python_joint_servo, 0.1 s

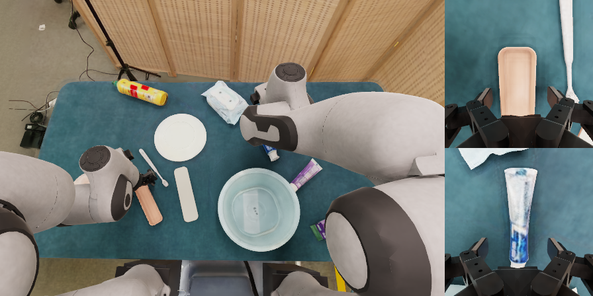R joints 8 17 3 -131 -1 148 -59, 523 -147 90, 0 0 -100, 44 -90 0, 78. L joints 16 4 -8 -170 2 173 -72, 313 293 28, -1 0 -100, 56 -83 0, 73. Camera 148 -10 871, 37 3 -93, 4 -100 -1
right.servo_j([0.148, 0.289, 0.046, -2.288, -0.026, 2.578, -1.030])
right.gripper.move(0.078)
left.servo_j([0.278, 0.063, -0.131, -2.959, 0.033, 3.016, -1.258])
left.gripper.move(0.073)

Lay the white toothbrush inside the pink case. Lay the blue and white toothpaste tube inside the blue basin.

right.servo_j([0.147, 0.285, 0.046, -2.294, -0.025, 2.578, -1.032])
left.servo_j([0.271, -0.164, -0.163, -2.975, -0.085, 2.808, -1.173])
left.gripper.move(0.070)
